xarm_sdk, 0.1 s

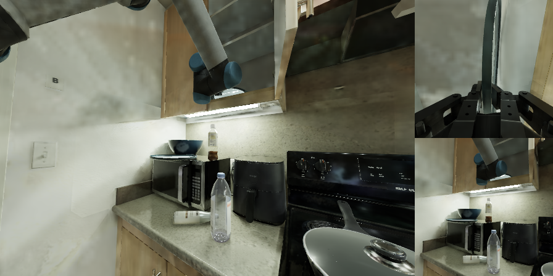R 802 -81 708, 100 0 0, 0 0 -100, 8. Camera 72 -346 370, 90 44 6, 44 -90 1
arm.set_servo_cartesian([801.8, -81.5, 708.4, -90.0, 0.2, -89.9])
arm.set_gripper_position(82)

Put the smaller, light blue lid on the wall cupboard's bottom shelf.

arm.set_servo_cartesian([807.4, -81.3, 700.1, -90.4, 0.1, -89.9])
arm.set_gripper_position(272)
